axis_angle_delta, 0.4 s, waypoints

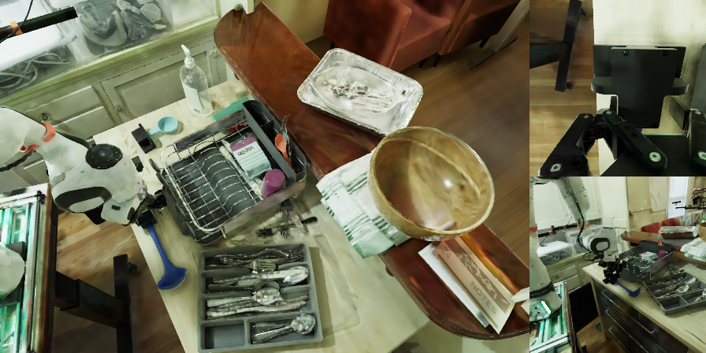R 409 72 27, -1 4 -100, 96 28 0, 63. Camera 636 -406 960, 13 49 -86, 97 -25 1

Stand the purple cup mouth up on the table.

position: 0.4 -0.1 15.5; rotation: -0.92 -0.09 0.38 0.9; gripper: 6.2
